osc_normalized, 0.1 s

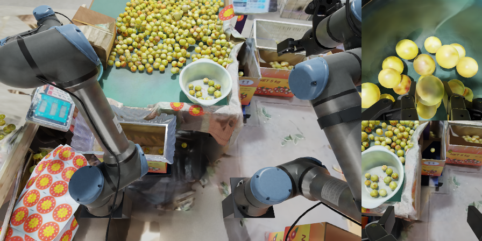R 374 -368 835, 52 1 -86, 0 -100 0, 88. L 618 531 479, -7 -8 -99, -93 -36 9, 34. Camera -172 15 1333, 50 -2 -87, 0 -100 2

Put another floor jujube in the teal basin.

[0.000, 0.000, 0.000, 0.000, 0.000, 0.000, -1.00, -0.003, 0.000, -0.034, 0.000, 0.000, 0.000, 0.99]
